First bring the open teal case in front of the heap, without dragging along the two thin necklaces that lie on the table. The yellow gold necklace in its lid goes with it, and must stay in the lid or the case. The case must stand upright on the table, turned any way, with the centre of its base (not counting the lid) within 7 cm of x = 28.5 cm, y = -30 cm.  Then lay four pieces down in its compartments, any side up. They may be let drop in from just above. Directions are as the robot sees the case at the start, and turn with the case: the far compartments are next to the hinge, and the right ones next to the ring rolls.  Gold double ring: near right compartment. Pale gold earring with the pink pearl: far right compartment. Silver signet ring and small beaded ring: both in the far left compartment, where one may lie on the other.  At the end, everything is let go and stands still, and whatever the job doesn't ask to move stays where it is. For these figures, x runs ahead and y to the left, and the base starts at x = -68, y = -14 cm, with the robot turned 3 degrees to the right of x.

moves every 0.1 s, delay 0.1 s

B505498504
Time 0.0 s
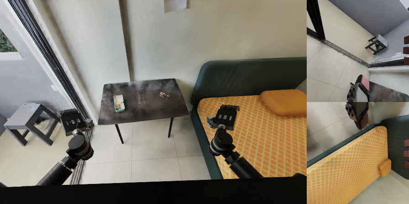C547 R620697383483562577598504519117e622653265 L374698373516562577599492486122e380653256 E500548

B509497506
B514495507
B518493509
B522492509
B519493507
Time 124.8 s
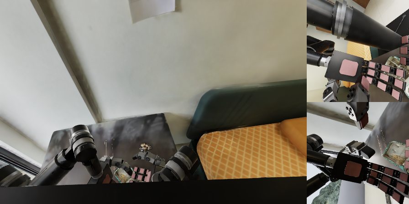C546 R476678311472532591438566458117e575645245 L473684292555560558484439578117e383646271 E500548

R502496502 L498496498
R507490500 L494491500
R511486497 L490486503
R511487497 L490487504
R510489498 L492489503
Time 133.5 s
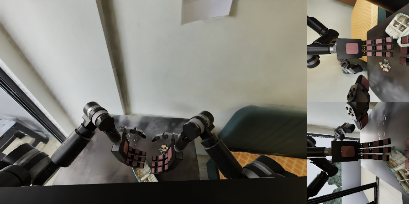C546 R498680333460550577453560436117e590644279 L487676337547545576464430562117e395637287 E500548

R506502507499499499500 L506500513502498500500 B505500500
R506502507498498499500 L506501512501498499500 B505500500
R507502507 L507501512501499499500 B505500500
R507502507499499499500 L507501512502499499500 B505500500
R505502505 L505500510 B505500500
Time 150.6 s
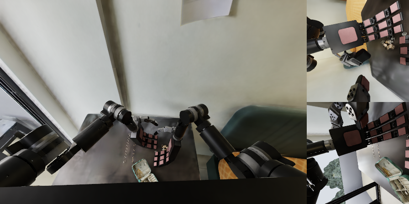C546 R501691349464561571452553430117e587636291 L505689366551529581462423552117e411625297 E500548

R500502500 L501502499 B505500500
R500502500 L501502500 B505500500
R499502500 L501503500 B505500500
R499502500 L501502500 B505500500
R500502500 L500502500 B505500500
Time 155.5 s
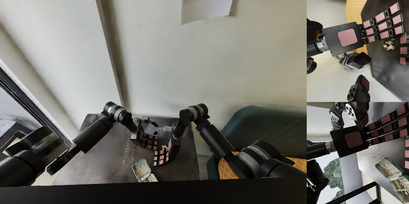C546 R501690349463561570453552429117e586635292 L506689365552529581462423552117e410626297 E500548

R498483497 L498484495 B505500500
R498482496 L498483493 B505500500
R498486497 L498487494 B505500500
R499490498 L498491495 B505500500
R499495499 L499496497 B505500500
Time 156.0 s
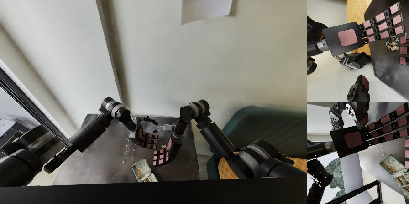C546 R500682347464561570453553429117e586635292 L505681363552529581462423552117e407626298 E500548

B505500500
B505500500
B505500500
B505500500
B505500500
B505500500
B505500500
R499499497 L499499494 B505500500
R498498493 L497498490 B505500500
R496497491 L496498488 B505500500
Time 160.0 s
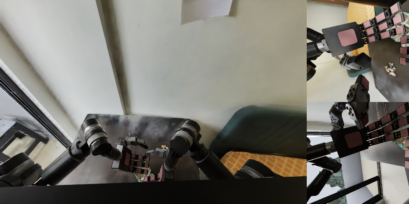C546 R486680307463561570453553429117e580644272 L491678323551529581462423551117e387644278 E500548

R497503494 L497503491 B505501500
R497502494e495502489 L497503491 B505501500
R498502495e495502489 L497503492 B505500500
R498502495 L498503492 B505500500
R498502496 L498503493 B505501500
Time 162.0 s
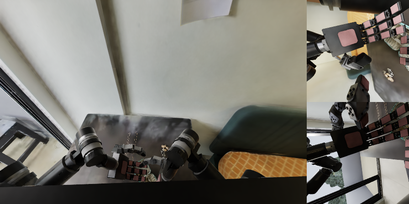C546 R483682299463561570453553429117e578646263 L488681314551529581462423551117e384647271 E500548

R499500499 L499502496
R499501499 L499502496
L500501497 B505500500
L500501498 B505500500
L500501498 B505501500
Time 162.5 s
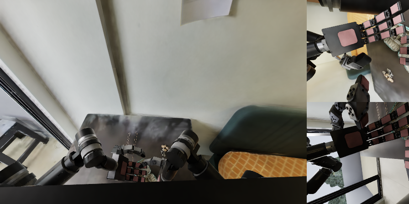C546 R482682298463561570453553429117e577646262 L487681314551529581462423551117e383648270 E500548

L500501498
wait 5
R502500501 L501500498
R503500501 L502500498 B505500500
R502500500 L502501499
R501501499
R501501499 L501501500
R500500498 L501500502
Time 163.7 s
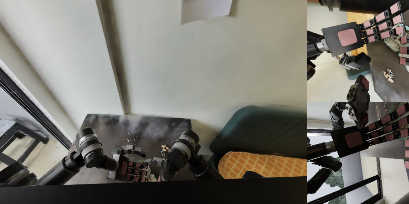C546 R483682298464561570453553429117e578647262 L488682313552529581462423552117e384648271 E500548

R500500498 L500500502
R500500497 L500500502
R502496497 L498496503
R504493498 L496492503
R509488498e500501496 L492487502
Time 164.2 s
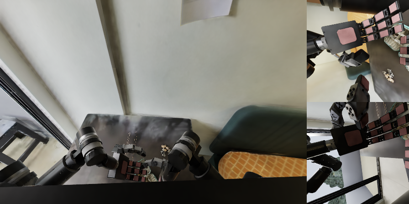C546 R484681297464561571452553430117e578647261 L488681314552529580463423552117e384647272 E500548

R513484498e501501496 L488484502
R516482502500498500500 L483482504500497500500
R519480507500495500500 L480480506500495500500
R522479511500494500500 L478478507501494500500
R523478512500494500500 L476478507501493500500
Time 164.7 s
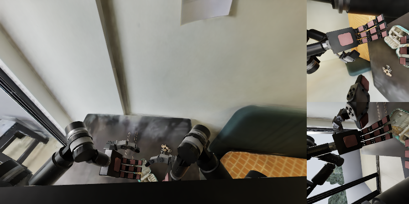C547 R492672298460562568456553427117e580647265 L479671316548530583460423550117e380646274 E500548

R520481511501494500500 L479481506500494500500
R517484510501495500500 L482484506500494500500e497501497
R509492506 L490491503500497500500e500502496
R502498503e505499507 L498498500
Re504500504
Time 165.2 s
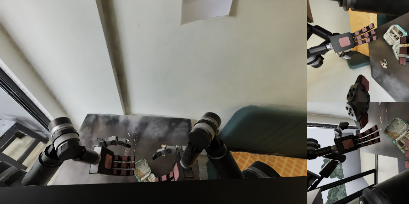C547 R500664302455561565462553424117e584645273 L471664318540529587456423547117e378645274 E500548

hold
hold
hold
hold
hold
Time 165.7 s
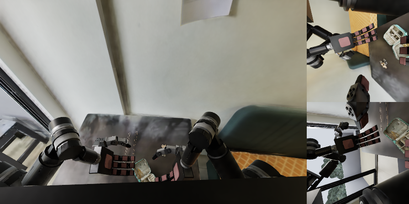C547 R500664302455561565462553424117e585645274 L471664318540530587456423547117e378645274 E500548

hold
hold
hold
hold
hold
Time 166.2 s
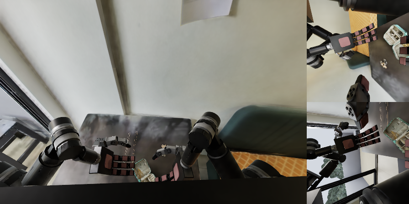C547 R500664302455561565462553424117e585645274 L471664318540530587456423547117e378645274 E500548

hold
hold
hold
hold
hold
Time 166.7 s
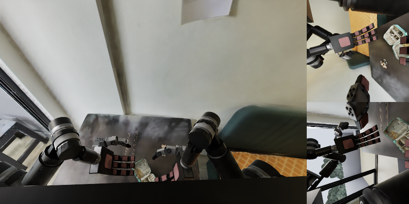C547 R500664302455561565462553424117e585645274 L471664318540530587456423547117e378645274 E500548

done
